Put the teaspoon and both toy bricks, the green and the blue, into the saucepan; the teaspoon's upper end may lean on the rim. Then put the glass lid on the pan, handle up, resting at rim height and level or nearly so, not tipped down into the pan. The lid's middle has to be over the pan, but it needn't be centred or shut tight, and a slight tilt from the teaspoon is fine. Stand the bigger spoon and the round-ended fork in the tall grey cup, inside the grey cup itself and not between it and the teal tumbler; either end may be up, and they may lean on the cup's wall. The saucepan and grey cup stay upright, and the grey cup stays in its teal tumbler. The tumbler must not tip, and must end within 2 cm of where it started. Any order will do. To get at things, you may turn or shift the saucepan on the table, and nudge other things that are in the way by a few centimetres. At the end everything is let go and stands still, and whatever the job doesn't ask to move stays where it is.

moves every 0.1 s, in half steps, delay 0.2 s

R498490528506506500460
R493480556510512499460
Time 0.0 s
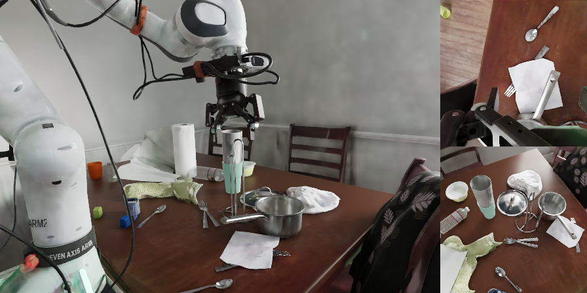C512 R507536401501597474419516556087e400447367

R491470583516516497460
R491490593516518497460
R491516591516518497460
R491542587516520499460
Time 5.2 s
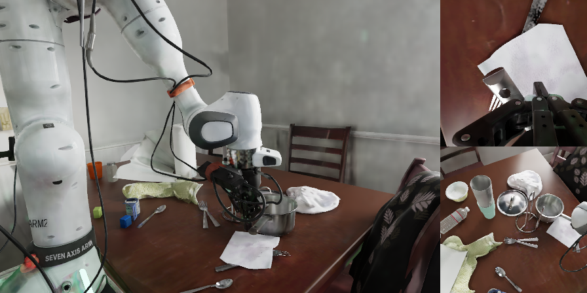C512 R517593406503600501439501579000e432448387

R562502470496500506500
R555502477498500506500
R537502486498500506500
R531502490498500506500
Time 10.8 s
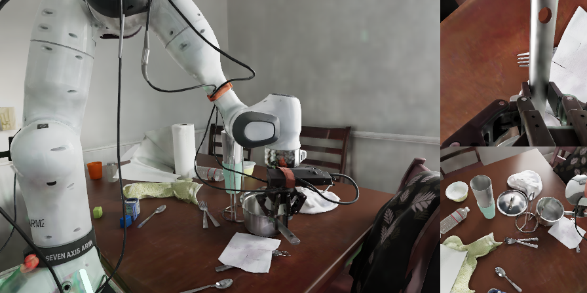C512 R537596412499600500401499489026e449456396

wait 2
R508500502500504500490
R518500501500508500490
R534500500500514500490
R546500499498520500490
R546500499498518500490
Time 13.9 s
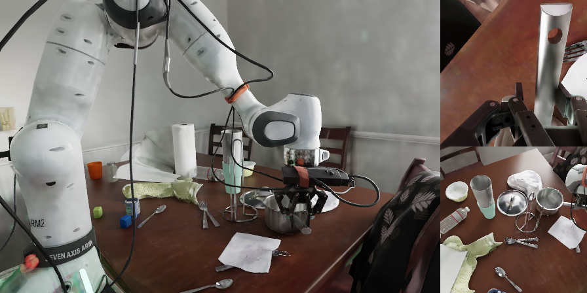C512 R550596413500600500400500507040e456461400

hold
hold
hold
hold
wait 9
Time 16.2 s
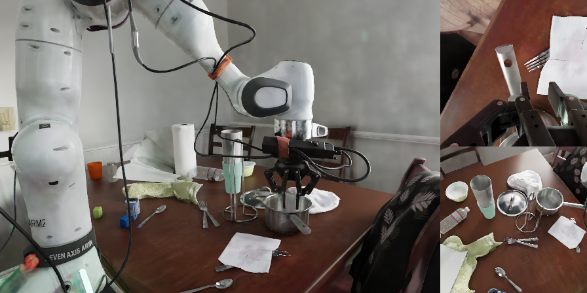C512 R539577403497600496406499535027e440451390

R409512455494552508500
R413522457494554506500
R417528459494554506500
R422534461494554504500
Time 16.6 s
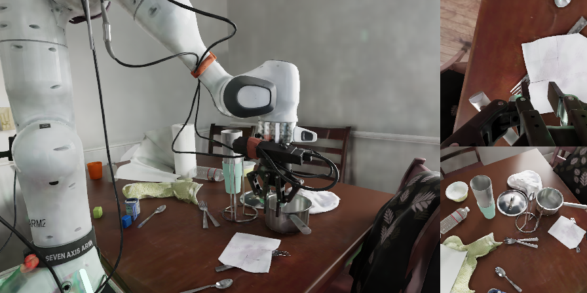C512 R525579395492599494419497558027e432448384

R428538460494554504500
R432540460494554502500
R433542460494554502500
R436544462494554500500
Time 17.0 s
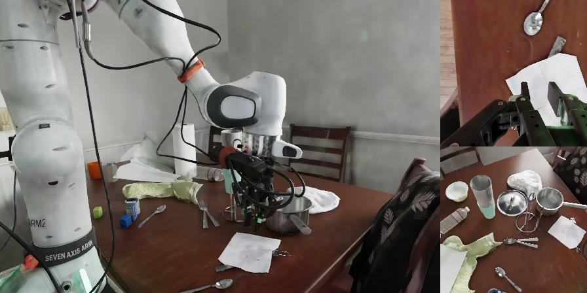C512 R511586389485599494440496580027e429447381

R436542464494552500500
R458528472496538498500
R463524476496534498500
R471520478496530498500
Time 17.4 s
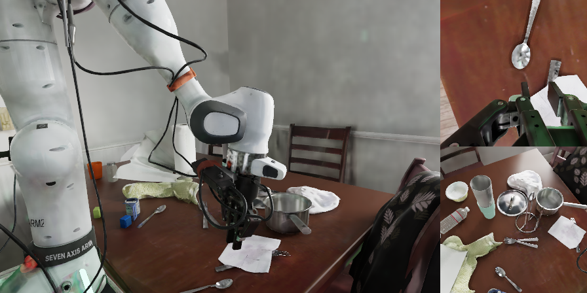C512 R501593385481598494459498591027e427446380

R471518478496528498500
R479514479498522498500
R483512481498516498500
R489510483500512498500
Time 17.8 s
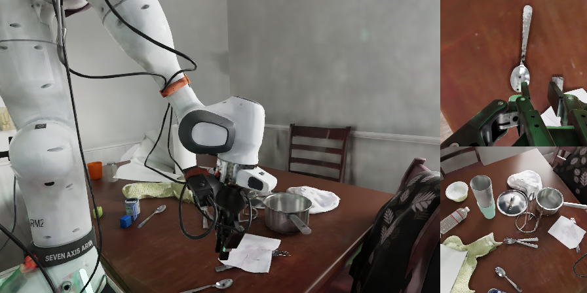C512 R495596383479598495471499596027e427446379

R493508482500510496500
R495506484500510496500
R495506484500508496500
R495504484500508496500
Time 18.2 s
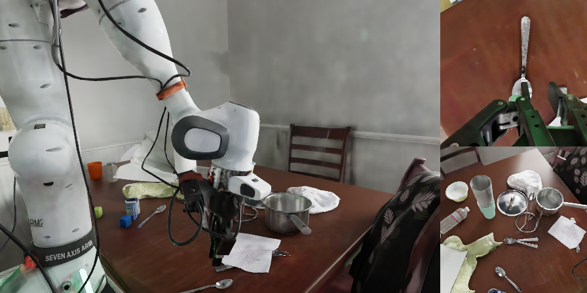C512 R492599382478598495476499597027e427446379

R495504484500508496500
R501502486500506496500
R505500488
R509496489
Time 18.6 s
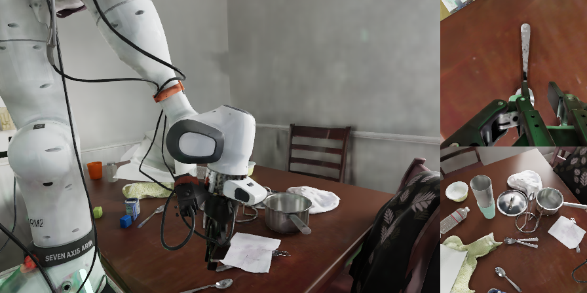C512 R490600381478597496478499598027e426446379

R512496491
R512494491
R512494491
R510496491
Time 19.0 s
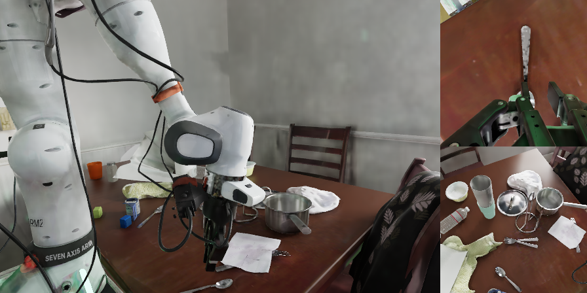C512 R489600381479598496479500598027e426446378

R508496494
R506498498
hold
hold
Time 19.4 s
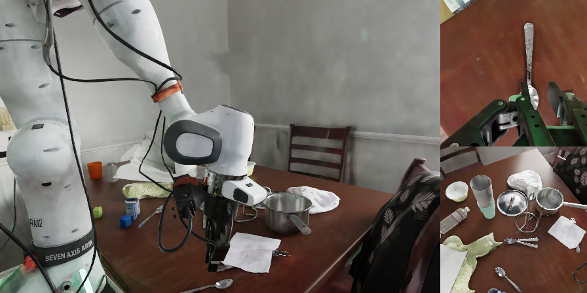C512 R491599379480598496480500598027e426446378

hold
R498528498
R494554496
R488574495
R482586495
R486578495498496506500
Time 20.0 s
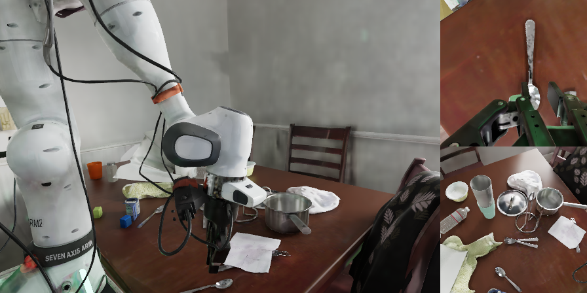C512 R490604379482598497481500598027e430447380

R490566499498496504500
R496548500
R500532502
R502520502
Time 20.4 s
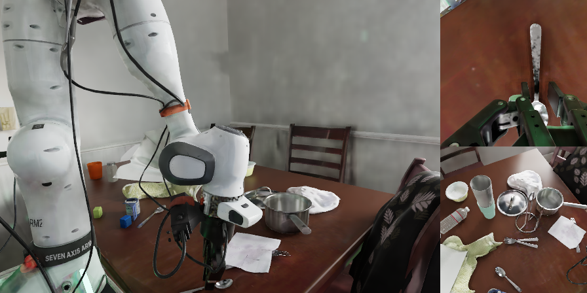C512 R488612378481598496481500598027e438449384

R504514504
R504510504500496502473
R504510506500496502473
R504510504500496502475
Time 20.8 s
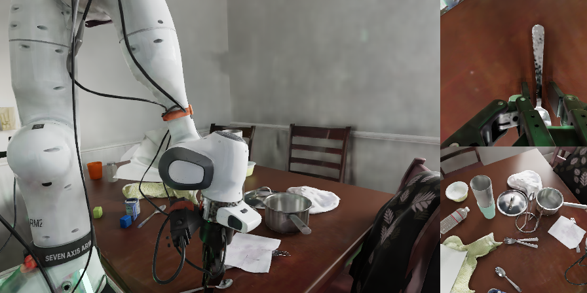C512 R488613378481598496481500598025e440450385

R502504504500498502484e508504506
R502504500500498502493
R502504500500500502495
R502504500500500502495
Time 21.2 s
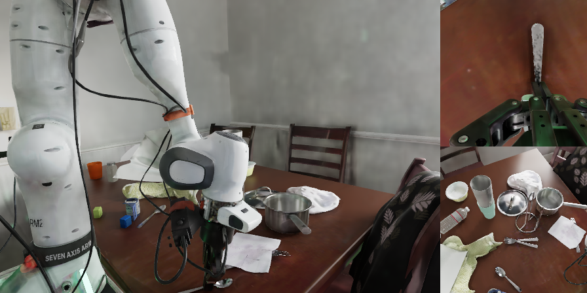C512 R488613379481598496480500598005e440450386

R500504500500500502495
hold
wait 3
R500478500
R500454498
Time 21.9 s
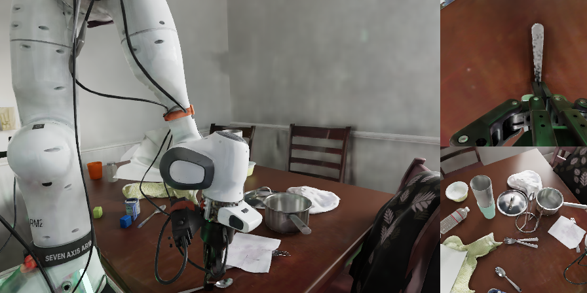C512 R488613379481598496480500598005e439450386

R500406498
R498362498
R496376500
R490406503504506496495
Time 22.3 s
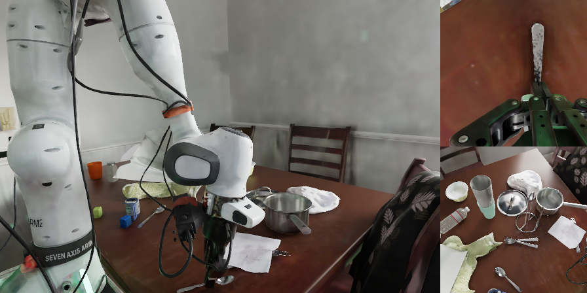C512 R489607379478597494477501597005e434449383

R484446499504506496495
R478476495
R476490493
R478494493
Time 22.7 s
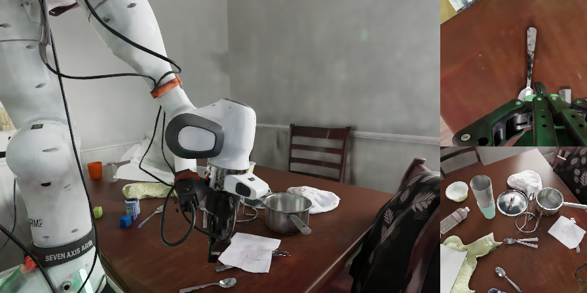C512 R491596380480598497478499598000e423446376

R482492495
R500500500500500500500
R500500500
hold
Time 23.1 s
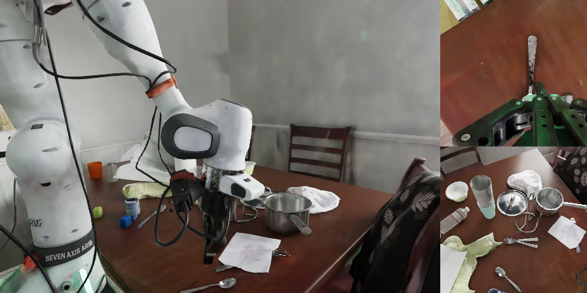C512 R488596378479598496480500598000e421446375

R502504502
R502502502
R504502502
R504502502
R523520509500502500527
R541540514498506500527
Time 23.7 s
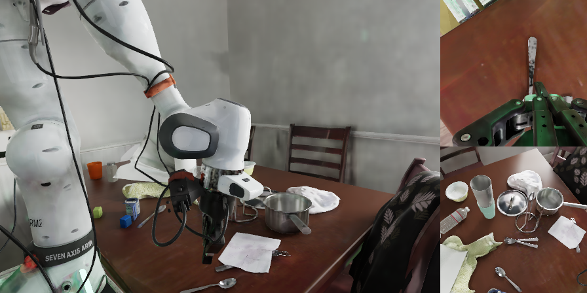C512 R488596378479598496480500598000e421446375

R537560512498506500525
R530574504498504500516
R522568495496500500508
R515564491
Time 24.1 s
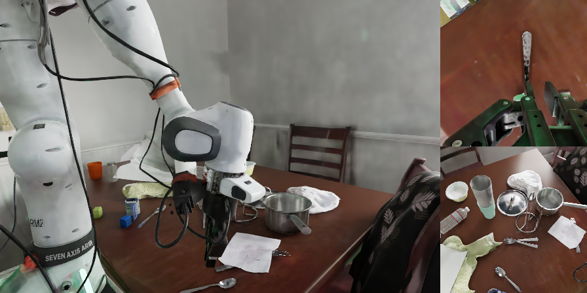C512 R490600381479598497483499599027e426446378

R515556491
R516550495
R516546497
R516540499
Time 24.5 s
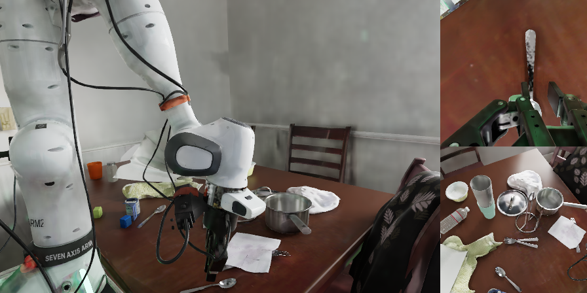C512 R489607380478598496484500599027e434448383

R516536499
R516534499
R516534499
R516532499
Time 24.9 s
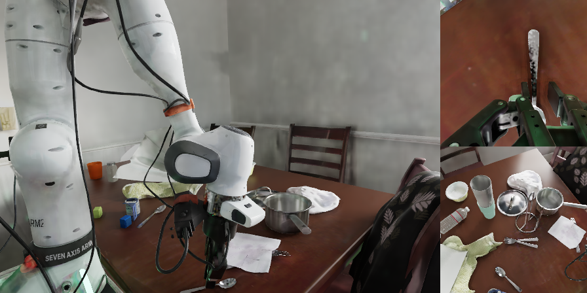C512 R489610379478597496484500599027e438449385

R516530499
R516528499
R518522497
R518520497
